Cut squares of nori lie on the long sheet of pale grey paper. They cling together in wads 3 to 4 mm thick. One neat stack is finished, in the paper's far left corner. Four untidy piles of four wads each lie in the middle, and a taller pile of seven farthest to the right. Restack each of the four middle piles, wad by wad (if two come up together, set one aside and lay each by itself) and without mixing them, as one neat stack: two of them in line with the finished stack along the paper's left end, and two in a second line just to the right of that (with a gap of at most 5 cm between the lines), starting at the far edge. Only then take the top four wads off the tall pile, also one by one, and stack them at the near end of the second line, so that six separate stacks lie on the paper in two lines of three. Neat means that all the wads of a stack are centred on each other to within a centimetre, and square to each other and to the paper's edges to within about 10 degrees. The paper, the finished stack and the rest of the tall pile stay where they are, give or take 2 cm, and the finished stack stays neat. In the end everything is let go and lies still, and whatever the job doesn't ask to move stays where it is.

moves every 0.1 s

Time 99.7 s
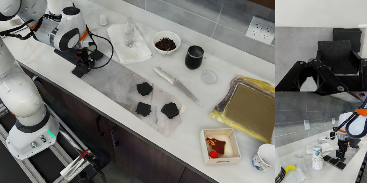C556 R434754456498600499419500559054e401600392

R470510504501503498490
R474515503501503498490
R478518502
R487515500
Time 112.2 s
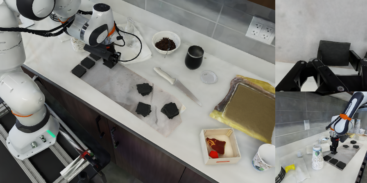C556 R463759469500600500414500551052e420608405

R498515509500506500490
R502510504499504500490
R503504502
R502501502
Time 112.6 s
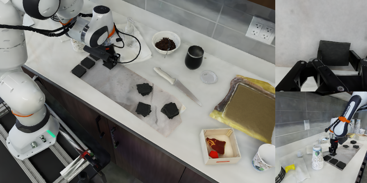C556 R463763470500600500416500553052e422610408

hold
hold
hold
hold
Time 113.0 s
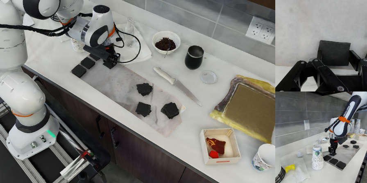C556 R463762471500600500416500555052e422610408

hold
hold
hold
hold
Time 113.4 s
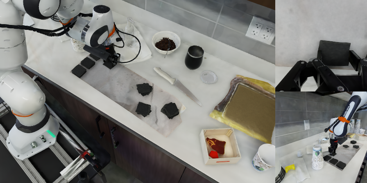C556 R463763471500600500416500555052e422610408

R500500499500500500514
R500500499500500500512
R500496499500500500525
R501491499500500500519
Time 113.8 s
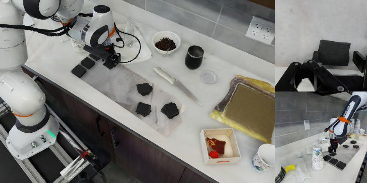C556 R463763471500600499416500555070e422610408

R510485490500496500510
R519480482501492500500
R527478473501488500500
R532478467501486500500
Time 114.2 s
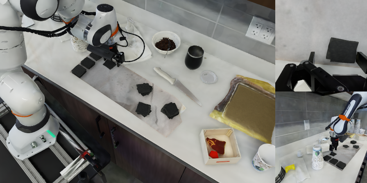C556 R467760468500600499414501551076e422609406

R532483464501485500500
R530489465501484501500
R527493465501484501500
R526495466501484501500
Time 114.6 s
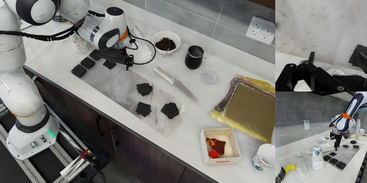C556 R479757458501600498407501537076e424608401

R527495467502484501500
R528495467502485501500
R529495468502485501500
R529495469502485501500
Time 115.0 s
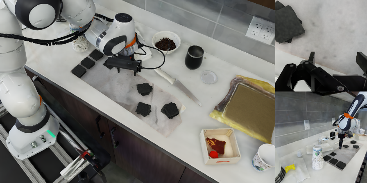C556 R489757448501600498403501523076e426608398

R530495471502485501500
R530496472502485501500
R530498472502485501500
R529501474502485502500
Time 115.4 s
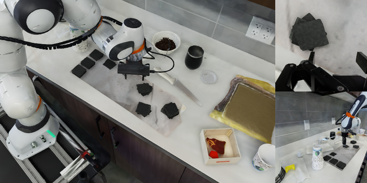C556 R498756438501600498400501509076e429608395

R522502481502488502500
R519506486502490502500
R516508489503491501500
R514508491503492501500
